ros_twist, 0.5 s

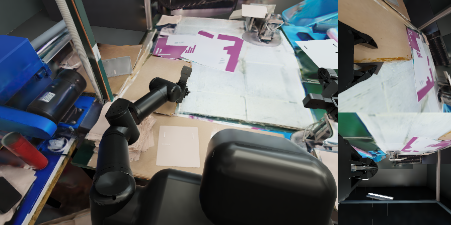R 656 -371 308, 99 13 0, 0 0 100, 2. L 725 211 17, 74 10 -66, -7 -97 -22, 60. Camera -64 100 802, 61 13 -78, 21 -98 0

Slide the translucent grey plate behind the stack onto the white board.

right_twist: {linear: {x: 0.000, y: 0.000, z: 0.000}, angular: {x: 0.00, y: 0.00, z: 0.00}}
right_gripper: {position: 0.000}
left_twist: {linear: {x: 0.002, y: -0.038, z: 0.001}, angular: {x: 0.00, y: -0.01, z: -0.03}}
left_gripper: {position: 0.060}
